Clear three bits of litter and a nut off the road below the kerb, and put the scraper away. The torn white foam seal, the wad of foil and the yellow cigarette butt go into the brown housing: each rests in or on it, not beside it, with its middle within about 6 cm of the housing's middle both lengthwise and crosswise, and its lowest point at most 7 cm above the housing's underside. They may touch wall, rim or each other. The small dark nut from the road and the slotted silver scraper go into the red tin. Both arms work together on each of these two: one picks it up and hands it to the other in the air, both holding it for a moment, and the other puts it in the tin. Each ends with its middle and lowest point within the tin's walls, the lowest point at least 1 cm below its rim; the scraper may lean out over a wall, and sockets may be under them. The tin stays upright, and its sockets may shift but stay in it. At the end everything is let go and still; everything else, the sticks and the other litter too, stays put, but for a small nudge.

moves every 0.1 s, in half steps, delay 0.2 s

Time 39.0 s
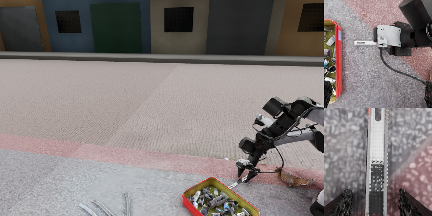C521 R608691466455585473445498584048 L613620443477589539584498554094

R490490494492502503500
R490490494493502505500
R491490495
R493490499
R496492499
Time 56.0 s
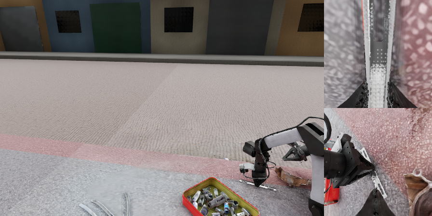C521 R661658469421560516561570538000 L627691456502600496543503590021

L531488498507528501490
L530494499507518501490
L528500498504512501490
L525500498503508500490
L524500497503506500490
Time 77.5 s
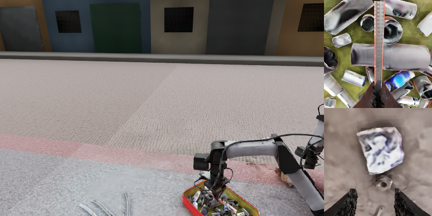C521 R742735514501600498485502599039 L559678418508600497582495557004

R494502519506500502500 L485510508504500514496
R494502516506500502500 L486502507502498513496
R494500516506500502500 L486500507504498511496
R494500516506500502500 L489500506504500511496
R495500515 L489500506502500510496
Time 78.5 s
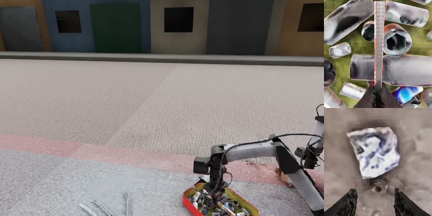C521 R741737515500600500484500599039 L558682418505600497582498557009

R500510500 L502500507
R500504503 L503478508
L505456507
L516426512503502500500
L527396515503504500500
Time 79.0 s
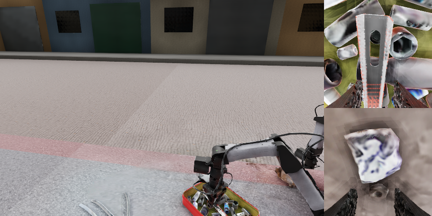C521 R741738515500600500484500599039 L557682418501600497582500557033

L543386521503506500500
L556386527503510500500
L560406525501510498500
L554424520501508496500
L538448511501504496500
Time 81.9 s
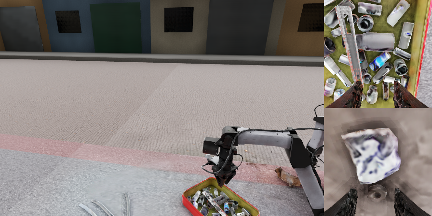C521 R741739515500600500484500599039 L566661422501600498586500552033

R497510503501500498460
R497510503501500498460
R500508494498500499483
R500508494500500500483
R500508494499500502483
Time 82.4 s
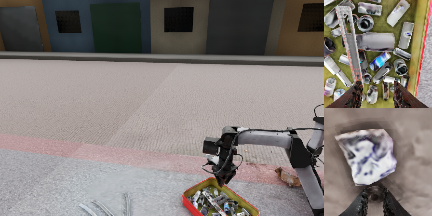C521 R741739517500600501484499599018 L566661422501600498586500552033

R497480495 L518502510507508498500
R497454495 L540500518517516496500
R484410494488510505490 L573498532528526492500
R471372494477518509490 L598490540538536493500
R454346489463528515490 L612484554548544494500
R443338477452536522490 L619484564553550493500
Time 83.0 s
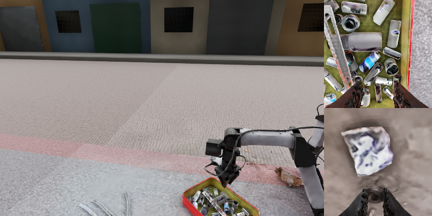C521 R741735517500600500484500599018 L570662424504600503587495549033

R440334453439540524490 L624488570558554492500
R440332435431542525490 L629492572559556490500
R438326431428544525490 L630492570560558489500
R438320431428546525490 L633490570562556490500
R429318423428548525490 L633486570563556488500
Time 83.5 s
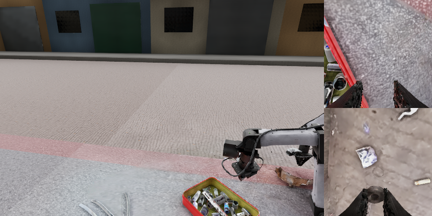C521 R730705523486597481501519598018 L596659433516594531596478518033

R420320415427550527490 L637484568563556488500
R406336395425552528490 L635482567563554488500
R394348384424552530490 L638484564564554487500
R380370367425552528490 L638482561564552487500
R368384365430550529490 L638480561566550485500
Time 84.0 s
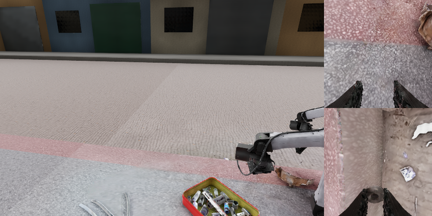C521 R718679517465583457520552583017 L620658445537578551593471477033

R366406355431550528490 L637478558564550484500
R366420358433550529490 L636476557564548484500
R367432372438552529490 L629480556564546484500
R364436388444552531490 L623482554563544483500
R374440410451548532490 L604488551558538484500
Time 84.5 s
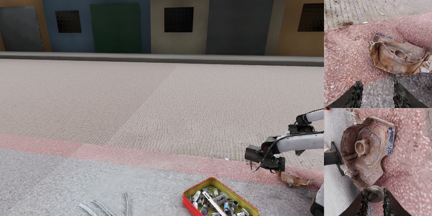C521 R697666490444558441529581552017 L647657456562555556576477439033

R381438429454544532490 L588492547553532485500
R399440452461536530490 L565494538543524484500
R412440458467528529490 L549498532532518485500
R433438471476518527490 L528498519520510486500
R452438485485510527490 L518504507509506487500
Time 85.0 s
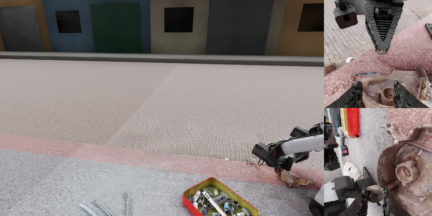C521 R680665473426541447534591523017 L665656465577536553557497418033

R469440497493504523490 L513506498503502487500
R483450496497498521490 L514508493498502487500
R493460486498494517490 L513510491496502486500
R496464483500492516490 L513508491495502488500
R500468482501492514490 L511508491496502489500
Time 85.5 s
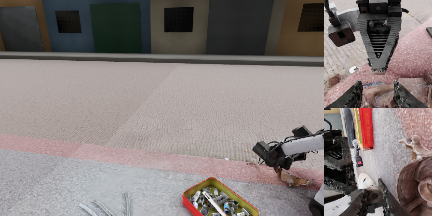C521 R673662472419533451531594512017 L666656468579531553555502417033

R499474483502492513490 L507506495498502493500
R500482487502494510490 L504502498
R500492494503498505490
hold
hold
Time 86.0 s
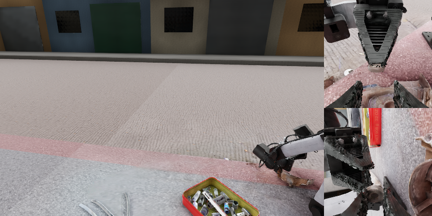C521 R673657470419528449524596513017 L668656467581527552555498416033

hold
hold
hold
L510504506
L522506511
L525506517
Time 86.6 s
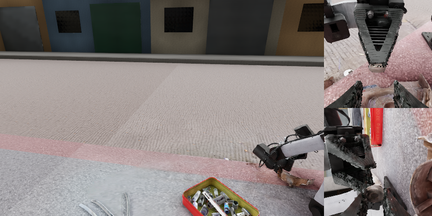C521 R673657470418527449523596513017 L668657467581527552554498416033

L520498523
L509492526506496508500
L505492525506494508500
L500492521505494510500
L503490518508496509500
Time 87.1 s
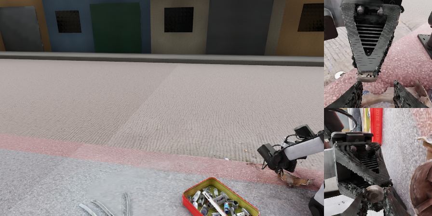C521 R673657470418527450524596514017 L674659468583526549553492415033

R501496496 L503488515509498511500
R501496493 L502486513512498510500
R501496493 L502484510512500508500
L498486509509498508500
L493488508509498508500
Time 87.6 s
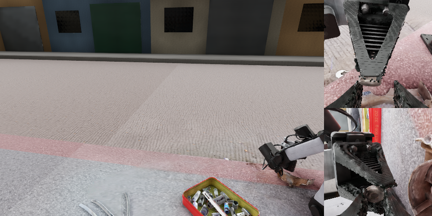C521 R673657470418528450524596514017 L675660469582527550554492416033

L495490506508498507500
L495494506505498507500
L495498506503498505500
L496500505
L496498505
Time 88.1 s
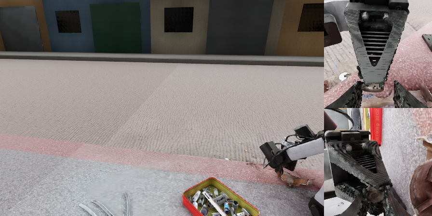C521 R673657470418527449524596514017 L675658470582527551554496416033

L497498503
L499496504
L500496503
L500496503
L500496503
L500496503
L499496502
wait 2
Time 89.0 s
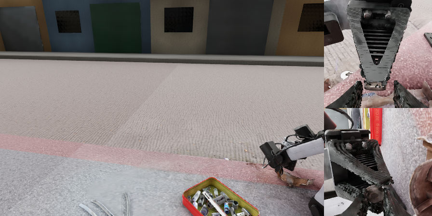C521 R673657470418527449524596514017 L674659470581528552555496416033

hold
hold
L501500498500500500467
L501500498500500500467
L501500498498500499483
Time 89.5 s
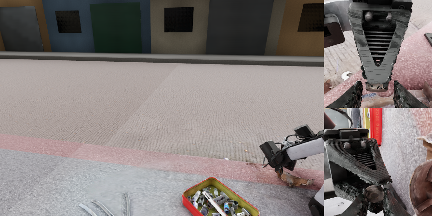C521 R673657470418527449524596514017 L674658471581528552555497416026

L501500498498500499483
L501500498498500499483
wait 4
R500500503500500500519
R500500500500500500519
R500500500500500500516
hold
hold
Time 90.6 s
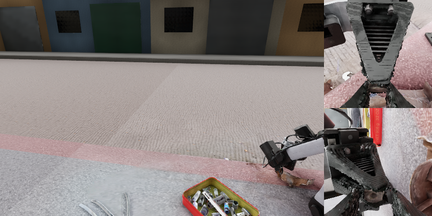C521 R673657470418527449524596514035 L674658471581528552555498416018

hold
R522494514
R545488531
R575490557504500493496 L479494484
R592492574510498485500 L457484473
R606518579512496471500 L421484453488494505490
R622554573508494454500 L398490438477486512490
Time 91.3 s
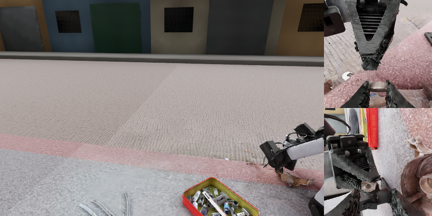C521 R679656479417531454526595516033 L673658470580529552555498416018

R633572575509496441500 L386510415460482516490
R636570575511494438500 L386526396446480519490
R628568569511492438500 L383532391439480521490
R624572573511494438500 L384532389436482522490
R620586575511496435500 L384532389435482520490
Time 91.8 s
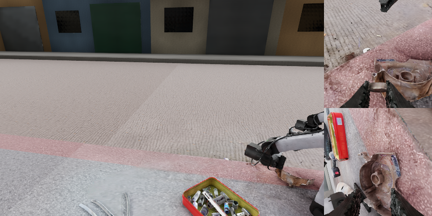C521 R696661501423553465547585525032 L650654464568541561567499426018

R618596578511500435500 L384532389433480519490
R613612577511502435500 L381532389435478517490
R608622583515502437500 L379532390433476516490
R601634588520504438500 L377532391434474515490
R596638591522506437500 L376530390434472515490
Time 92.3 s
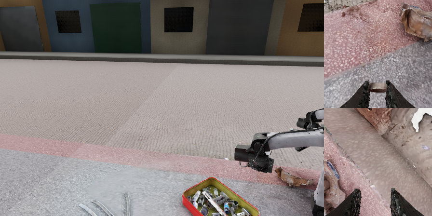C521 R718677520448582476576557532032 L619656446541574554583494445018

R596640594525508437500 L376530390434468515490
R596644594525510437500 L374530389434466515490
R593650585524512439500 L376530390436466513490
R589654577523512440500 L374532389436464513490
R571646556515510455500 L389530396441466510490
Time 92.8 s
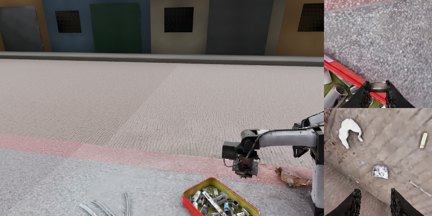C521 R733702536479597491590523536032 L590658431516593533593497464018

R554634539509508471500 L404528401447468510490
R537608521504506483500 L430526416455474506490
R527586515503504487500 L447524427463480503490
R522554511504504490500 L469522444472486499490
R520534507502504491500 L485520456478490494490
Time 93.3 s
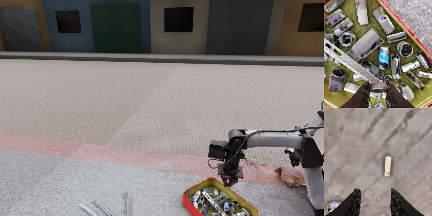C521 R741726544497600498594504534032 L568660419499600509598502481018

R519524503499504492500 L497520463482492493490
R520522496497504492500 L499520467487494491490
R519522490494504492500 L499520470489494491490
R519522490494504492500 L501520472489496491490
R516520490492504493500 L504518474489496491490
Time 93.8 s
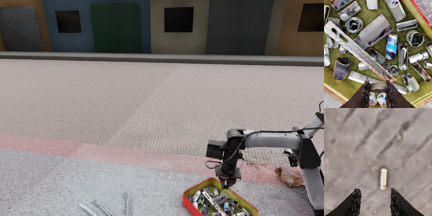C521 R741728546497600502594502534032 L565660416497600503599504484018

R512514492494502495500 L507510482492498493490
R507504495 L507502492
R504500495 L504500498
R501500493 L501500498
R500500494
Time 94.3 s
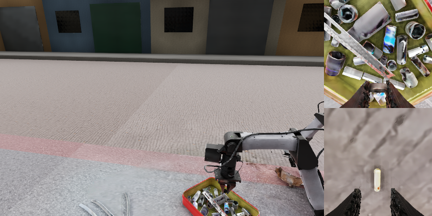C521 R743731546501600501595499532032 L565663413500600498599500486018

R499500492
R501500493
R500500494
R500500494
R500500497
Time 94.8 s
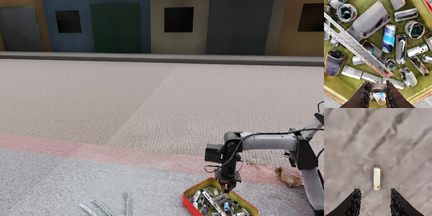C521 R743731545501600500595499532031 L566663412500600498599499486018

hold
hold
R501512498503500500500 L514514496
R501524498504502501500 L526528491
R503530497 L543544484
R503532497 L541538483503500508490
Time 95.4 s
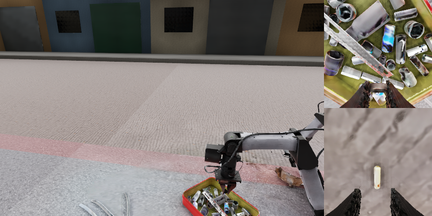C521 R743731545501600499595499532031 L567664412502600498599497486018

R501526498 L527530487505502515490
R500522500 L515528492504502520490
R500516500 L504534498506504518490
R499510502 L499538502504504517490
R500508500 L490532502504504517490
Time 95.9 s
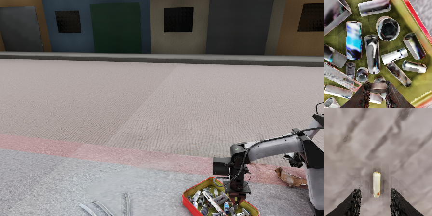C521 R744735544501600499595499532031 L578676408508600497599491488018

R500508500 L486526504504504517490
R500506500 L483516504504504517490
L485514503504504514490
L487508502502504513490
L490506502504504511490
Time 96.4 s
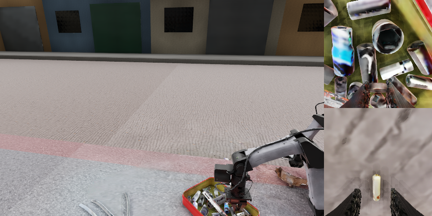C521 R744736545501600501595499532031 L579683408506600497599494488018

R500506497 L493504502502504510490
R500510497 L496502502502504507490
R500512497 L496498502502504507490
R500510497 L499498502502504507490
R498504499 L499498502502504507514
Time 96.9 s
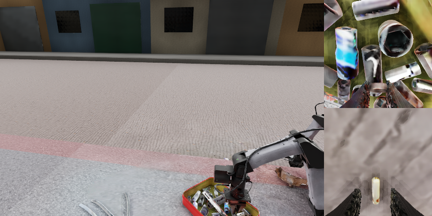C521 R744737545501600501595499532031 L578685408504600498599496489018

L499498502502504507509
L496494502502504507507
L493490502502504507500
L494490500502504507500
L499494502
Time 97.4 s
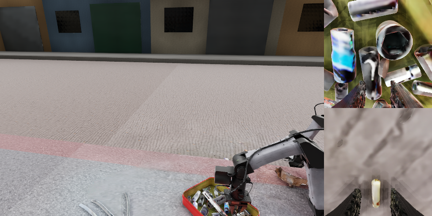C521 R744738544501600501595499531031 L578686408503600498599497488027

hold
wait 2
L502478501
L502452501
L492418506
L480388511
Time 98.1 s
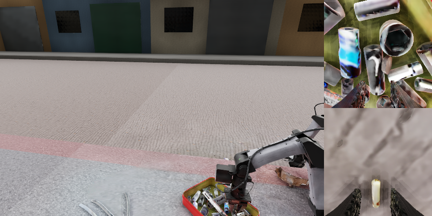C521 R744738544501600501595499531031 L577684408500600499599500486027

L470388519500502497500
L475404526499504492500
L489442525496506483500
L500476524496506478500
L517506517495506475500
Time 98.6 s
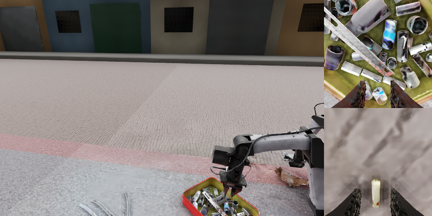C521 R744738544501600501595499531031 L567662410490599501599510486027

L524514512496504478500
L521514510497502482500
L515514510497502485500
L508514512498502487500
L508516512499502489500
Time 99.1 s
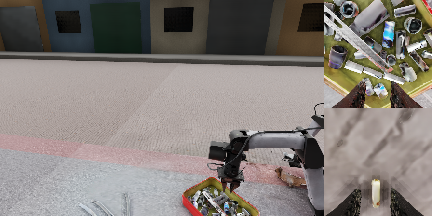C521 R744738544501600501595499531031 L567659411495600499599505485027

L508514512499502492500
L508508507500500494500
L505502504
hold
hold
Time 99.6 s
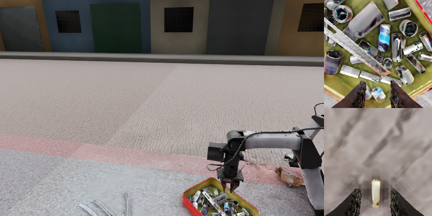C521 R744738544501600501595499531031 L568661412500600498599500483027

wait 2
R500502500
R500506500
R500510500
R500514500
R500516500
R500518503
R499514504502500501468
R499514504502498501468
